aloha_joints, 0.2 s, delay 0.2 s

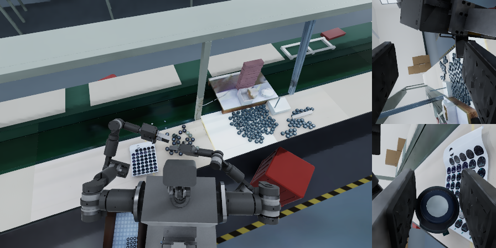R joints 120 -93 38 97 45 -46 -125, 358 68 159, 24 93 -29, 19 -34 -92, 28. L joints -121 -88 105 -98 -89 92 146, 371 94 262, -21 -95 -21, 11 19 -98, 42. Camera -134 -15 1278, 52 0 -86, 2 -100 1
[-2.118, -1.528, 1.830, -1.711, -1.549, 1.611, 2.546, 0.49, 2.091, -1.617, 0.660, 1.699, 0.787, -0.802, -2.178, 0.32]

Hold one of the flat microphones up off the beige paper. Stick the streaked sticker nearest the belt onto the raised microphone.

[-2.117, -1.529, 1.834, -1.709, -1.545, 1.610, 2.551, 0.50, 2.218, -1.645, 0.277, 1.683, 0.375, -1.091, -2.559, 0.26]
